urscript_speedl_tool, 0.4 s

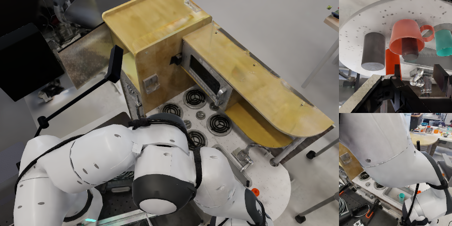R 285 1065 169, 35 73 59, -86 0 51, 52. Camera 1152, 0 86 50, 100 0 0

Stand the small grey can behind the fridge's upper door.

speedl(in_tool([0.006, 0.003, 0.020, 0.00, 0.00, 0.00]), a=5)
rq_move(104)
